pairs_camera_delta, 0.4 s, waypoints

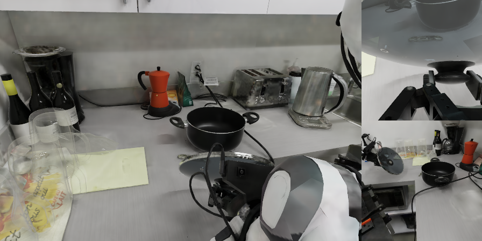R 111 170 532, -12 -5 99, 97 18 13, 47. Camera 509, 2 -88 -47

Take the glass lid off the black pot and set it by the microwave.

position x=-10 y=+28 z=+6 rotation rx=+5.5 ry=-2.2 rz=-13.9 grip=-41
